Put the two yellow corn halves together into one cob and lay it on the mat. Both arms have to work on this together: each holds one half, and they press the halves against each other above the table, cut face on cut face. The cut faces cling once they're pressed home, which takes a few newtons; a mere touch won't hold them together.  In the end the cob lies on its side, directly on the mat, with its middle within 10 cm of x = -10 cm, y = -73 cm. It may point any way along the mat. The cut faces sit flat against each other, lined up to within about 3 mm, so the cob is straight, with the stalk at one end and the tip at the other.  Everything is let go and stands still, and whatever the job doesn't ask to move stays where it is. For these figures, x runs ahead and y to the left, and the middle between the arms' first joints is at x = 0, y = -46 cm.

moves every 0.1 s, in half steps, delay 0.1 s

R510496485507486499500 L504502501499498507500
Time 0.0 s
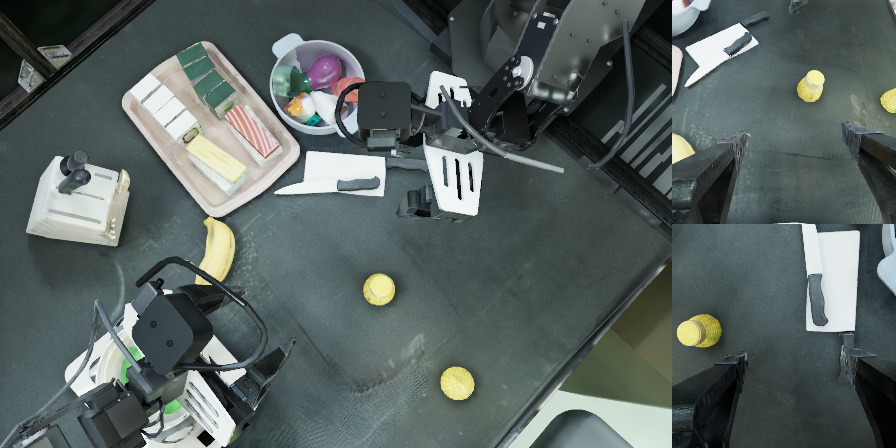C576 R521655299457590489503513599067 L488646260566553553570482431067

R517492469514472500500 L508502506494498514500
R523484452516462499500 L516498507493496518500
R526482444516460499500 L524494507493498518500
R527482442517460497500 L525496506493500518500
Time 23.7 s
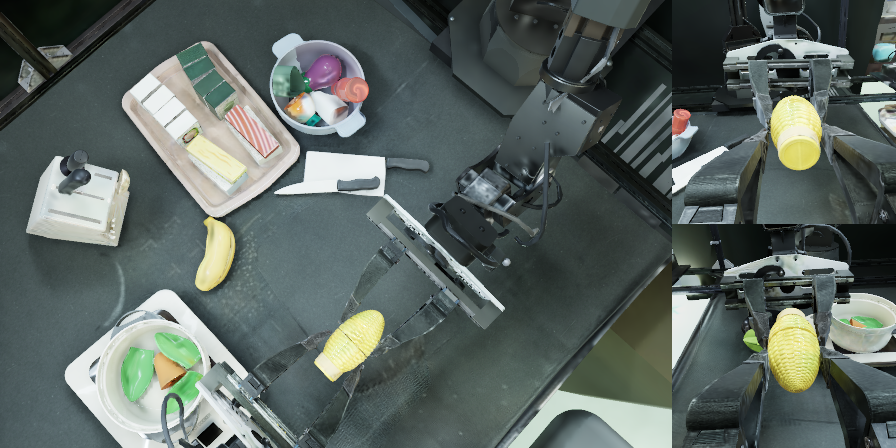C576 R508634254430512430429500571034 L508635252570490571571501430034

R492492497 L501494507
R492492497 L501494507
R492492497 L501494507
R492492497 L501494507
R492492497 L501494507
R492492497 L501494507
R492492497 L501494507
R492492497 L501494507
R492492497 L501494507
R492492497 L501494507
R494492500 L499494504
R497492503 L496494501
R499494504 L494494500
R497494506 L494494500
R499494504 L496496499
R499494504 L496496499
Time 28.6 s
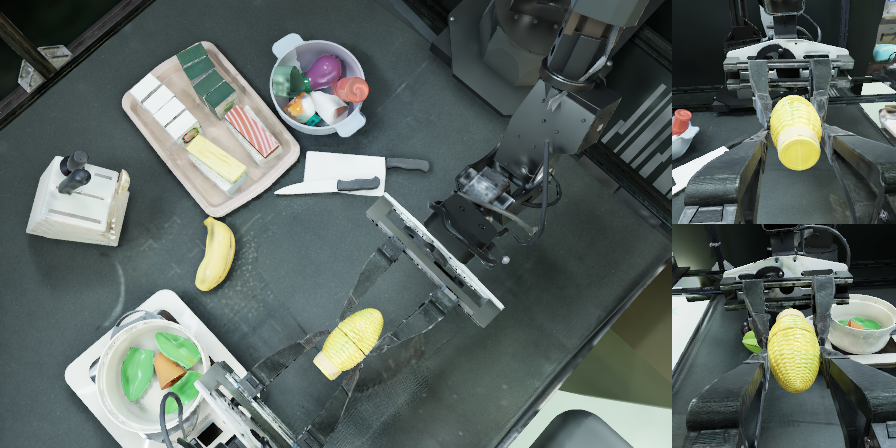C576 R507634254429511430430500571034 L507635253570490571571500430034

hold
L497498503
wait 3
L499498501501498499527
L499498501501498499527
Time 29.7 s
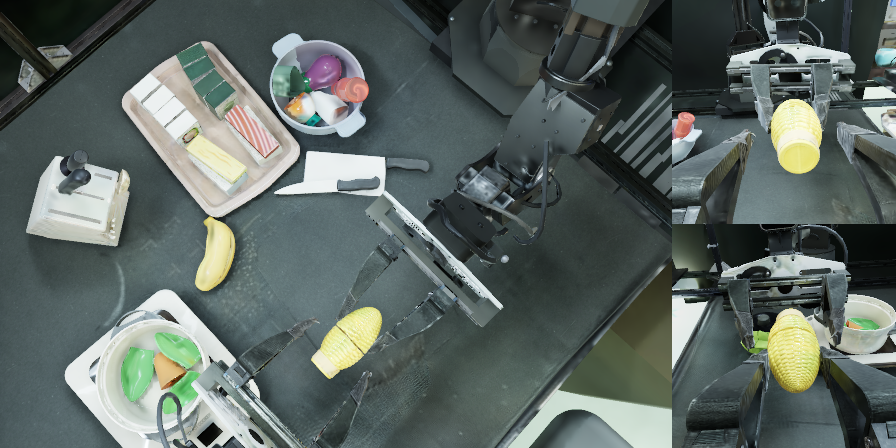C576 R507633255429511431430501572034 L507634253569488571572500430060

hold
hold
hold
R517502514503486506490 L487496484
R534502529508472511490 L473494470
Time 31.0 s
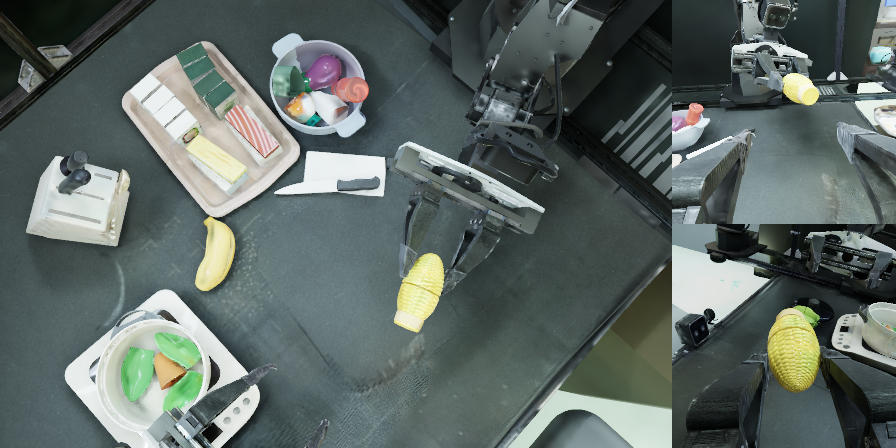C576 R526636267461513409409481536034 L497632243569489571572500430060

R552530544511476500490 L496498496
R559538546514472500490 L497498497
R556536543514474500490
R555544541517476494490
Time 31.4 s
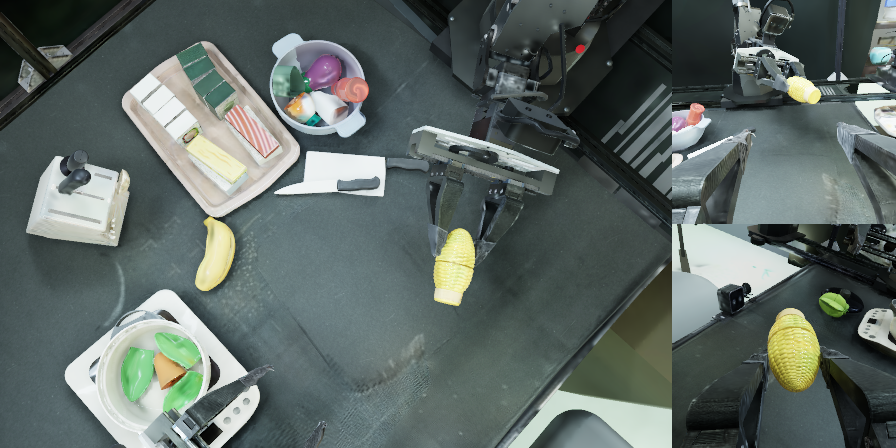C576 R535640274476519405405476519034 L497632242569489571572500430060

R559552543520474492490
R551548537518478493490
R546558536520478486490
R546566533524478479490
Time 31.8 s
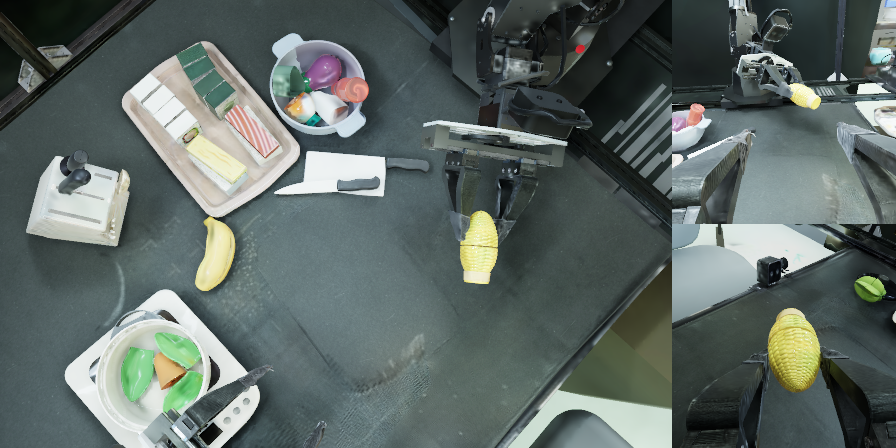C576 R543647279490528404403476503034 L497632242569489571572500430060

R535554527520486480490
R528550520517492480490
R521552516517496477490
R517552514516498476490
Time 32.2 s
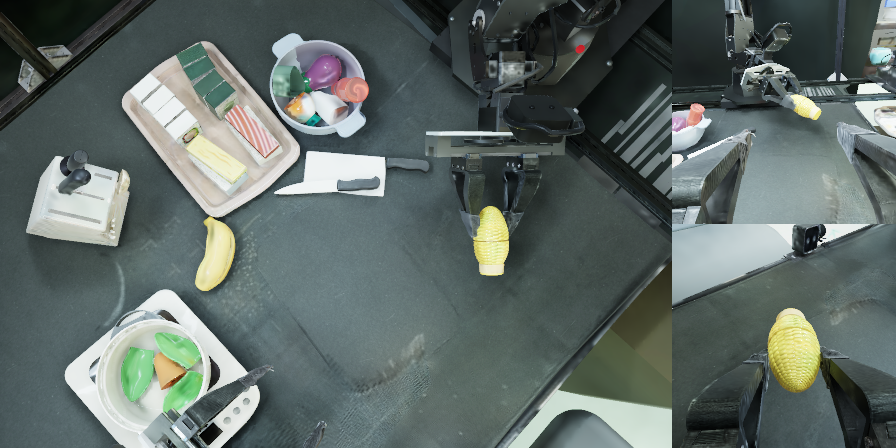C576 R548656283502538408401485492034 L497632242569489571572500430060

R513542510514500480490
R510528507509500486490
R507524507506500492490
R506524506504502493490
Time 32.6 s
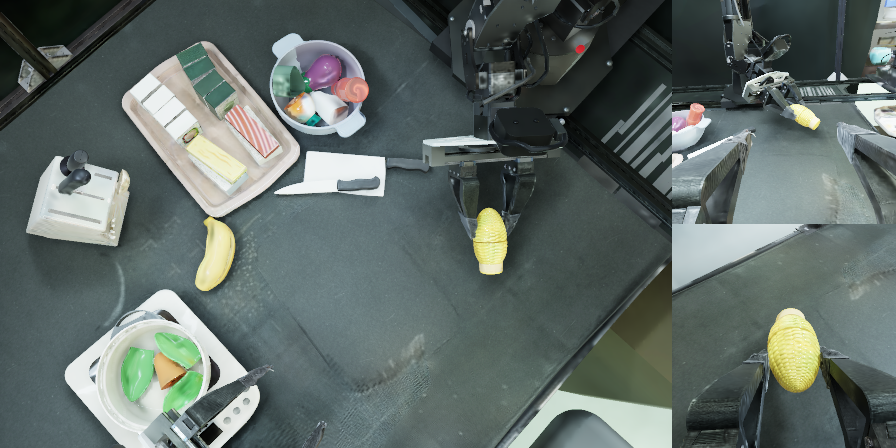C576 R550662284507544410401494490034 L497632242569489571572500430060

R504522504503502494490
R504518504503502494490
R504516504503502494490
R506516506503502494490
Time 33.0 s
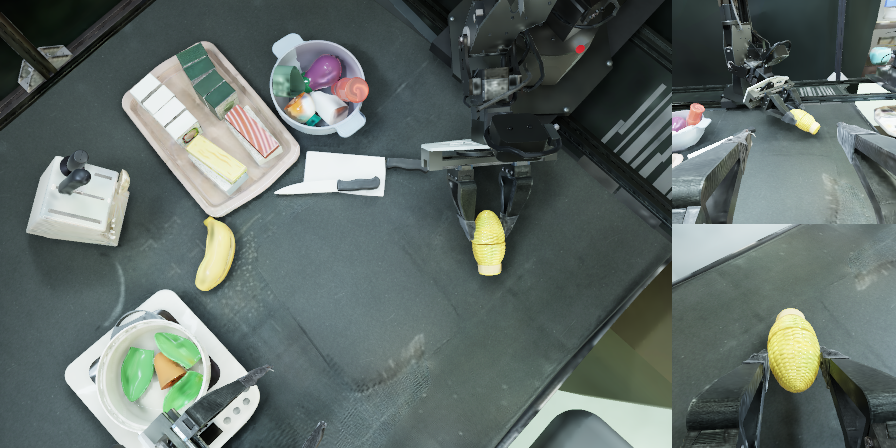C576 R550665284507545411401496490034 L497632242569489571572500430060

R507516504503500494490
R507516504503500494490
R506510506
R504506504
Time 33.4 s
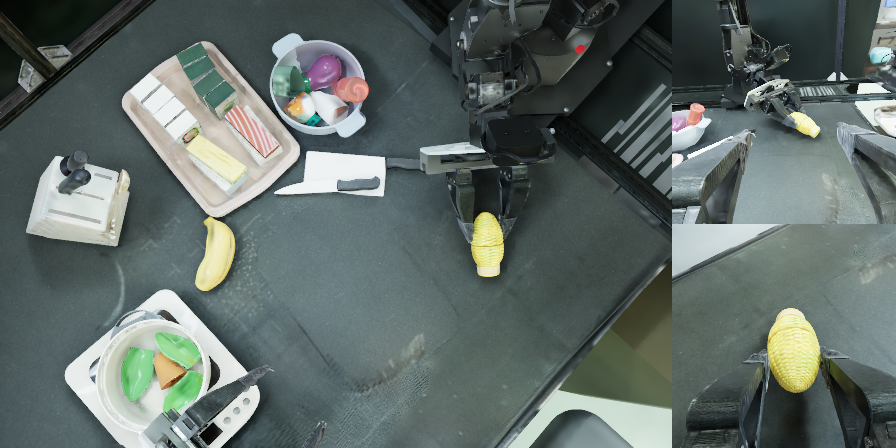C576 R550667284508545411401498490034 L497632242569489571572500430060

R504504504
R506504506
R506504506
R506504506
R504504504
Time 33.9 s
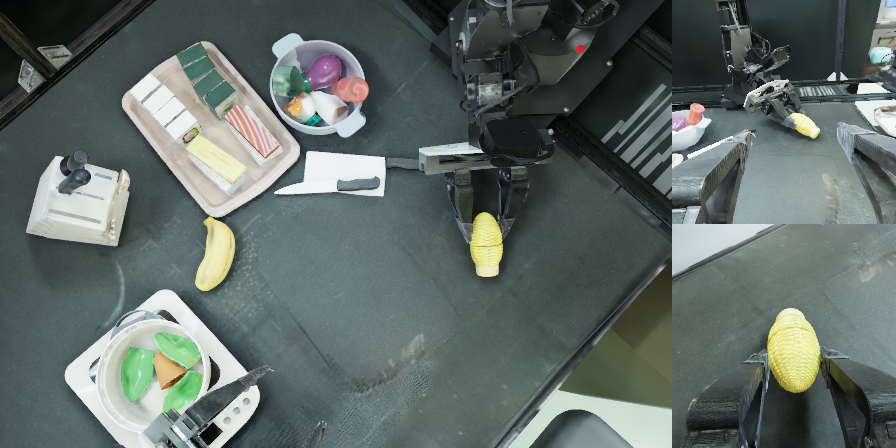C576 R550667284508546411401498490034 L497632242569489571572500430060

R504502504
R503502503
R503500503
hold
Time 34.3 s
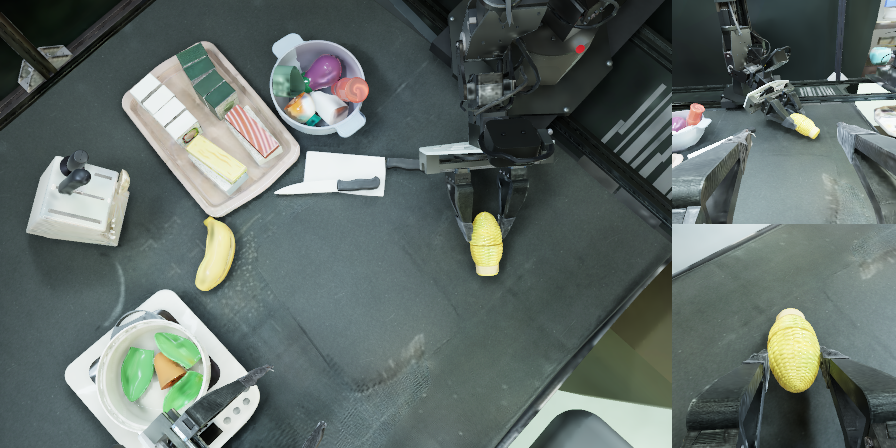C576 R550668284508546411400499490034 L497632242569489571572500430060

hold
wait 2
R500500500500500500527
R500500500500500500527
R500500500500500500519
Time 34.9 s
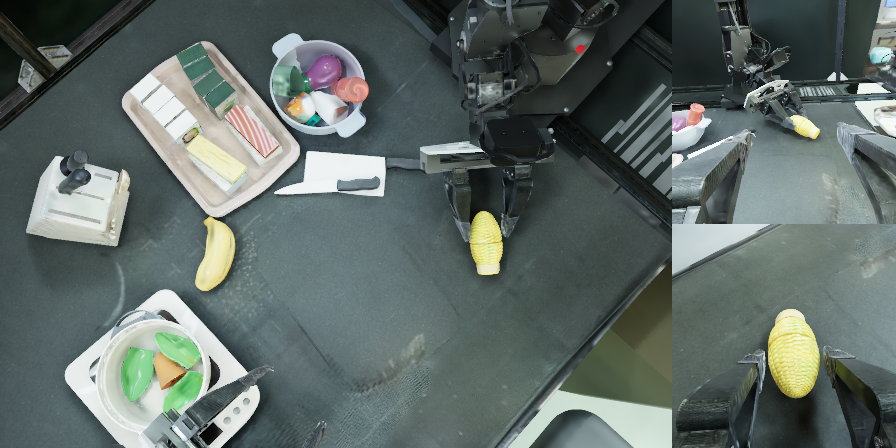C576 R550668284508546412400499490049 L497632242569489571572500430060

hold
hold
hold
hold
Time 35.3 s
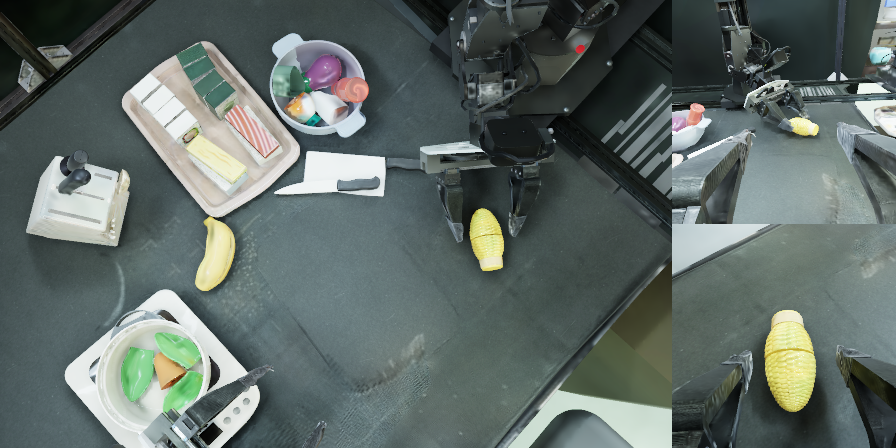C576 R550668284508546412400499490060 L497632242569489571572500430060

R500476500
R500452500
R501438501
R501434501
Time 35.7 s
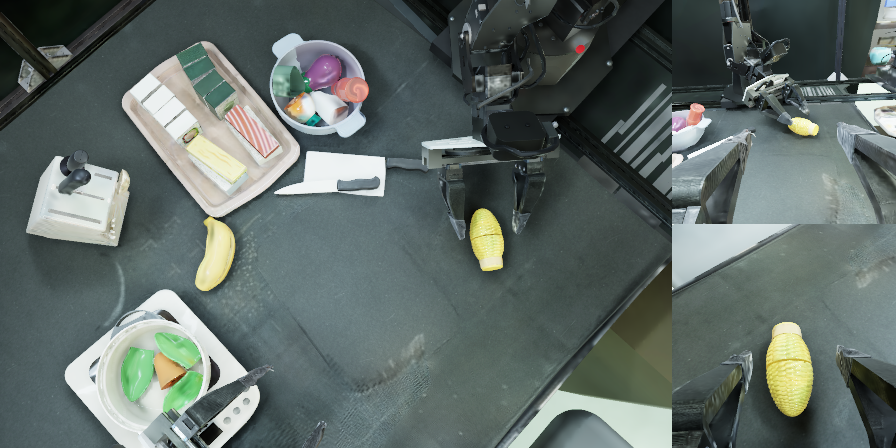C576 R550662284508545411400501491060 L497632242569489571572500430060

R500458500
R499482499
R500498497
R497498497
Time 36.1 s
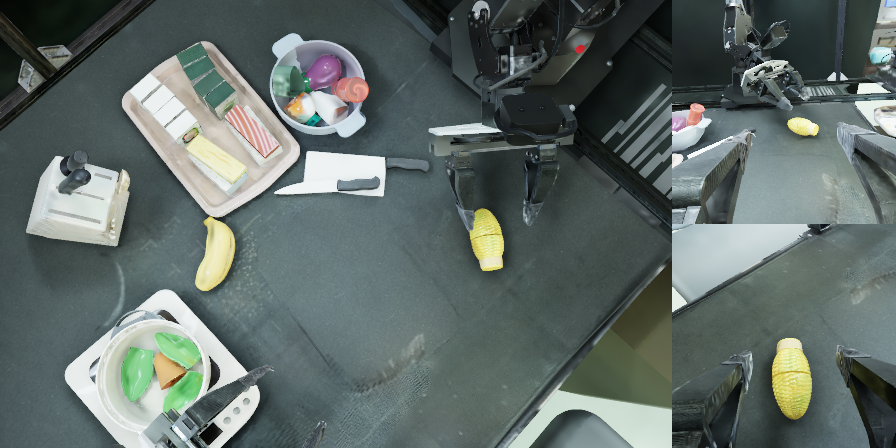C576 R551656285508546411400499490060 L497632242569489571572500430060

R497498494
R496498496
R496498496
R496498496
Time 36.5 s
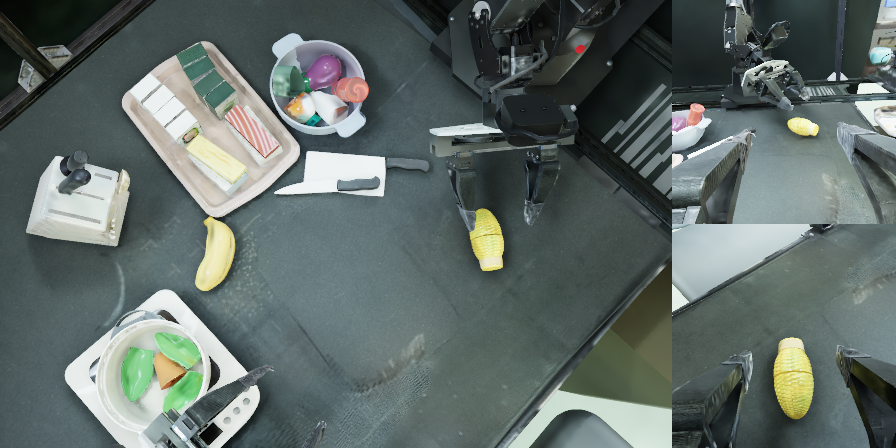C576 R551656285509546412401500490060 L497632242569489571572500430060

R496498496
R497498497
hold
hold
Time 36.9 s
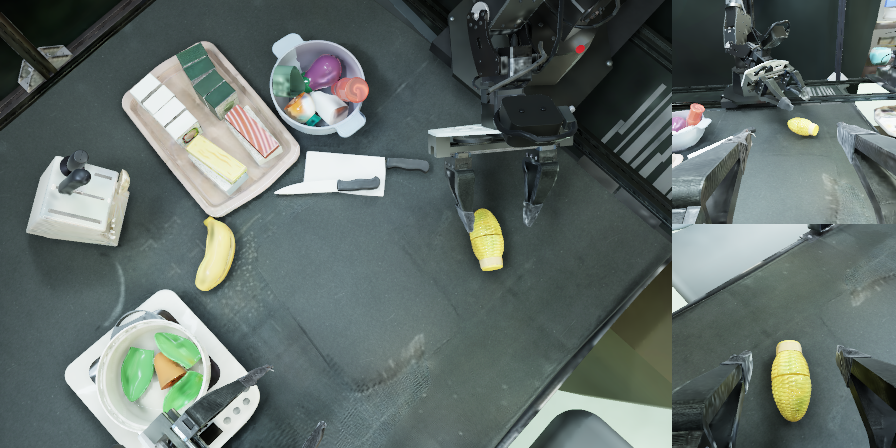C576 R551655285508546411400499490060 L497632242569489571572500430060

hold
hold
hold
hold
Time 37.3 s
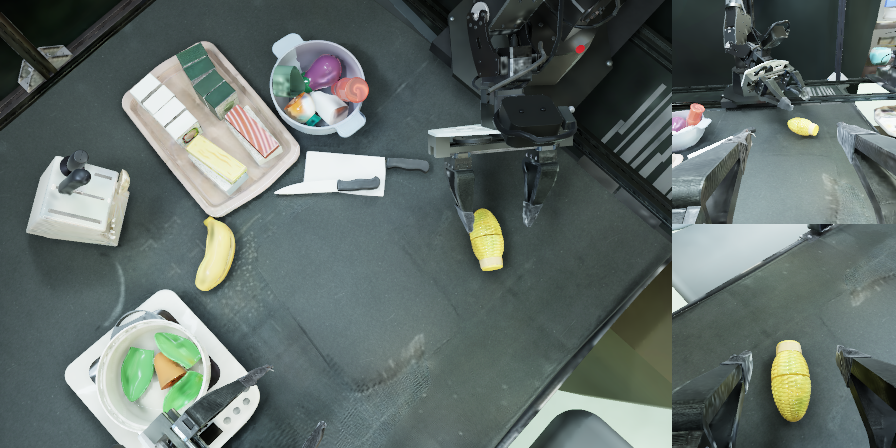C576 R550655285508546411400499490060 L497632242569489571572500430060

hold
hold
hold
hold
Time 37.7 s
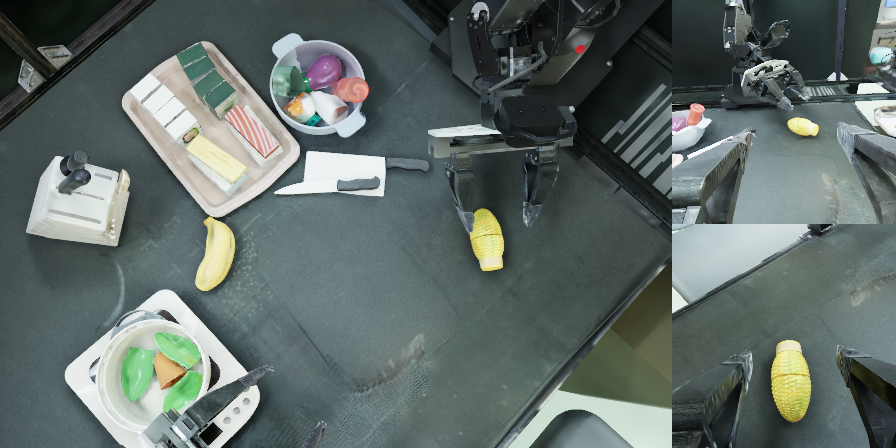C576 R550655285508546411400499490060 L497632242569489571572500430060

hold
hold
hold
hold
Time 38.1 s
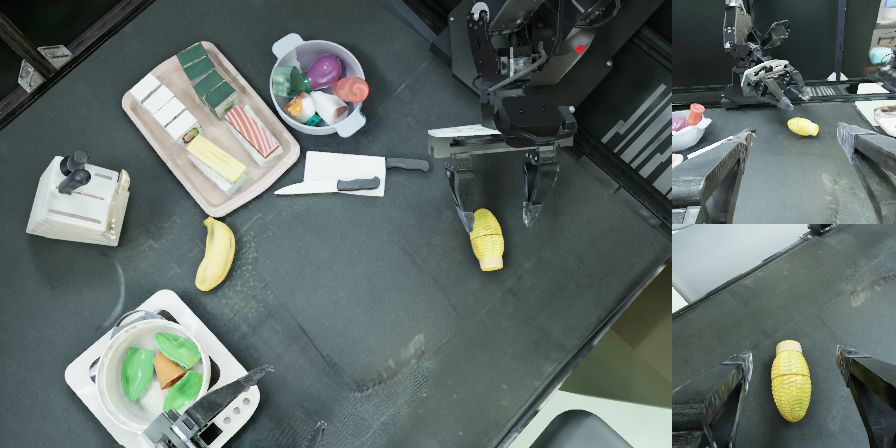C576 R550655285508546411400499490060 L497632242569489571572500430060

done
